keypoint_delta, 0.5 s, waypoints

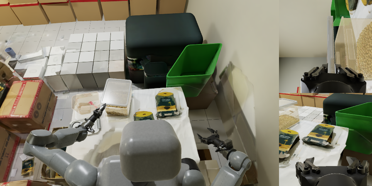R 411 1129 403, -35 57 74, 90 -2 43, 89. L -298 1155 634, 54 5 84, -3 100 -4, 19. Camera 1346, -2 84 54, 100 2 0

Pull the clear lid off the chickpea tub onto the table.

L480502305509479494508518492
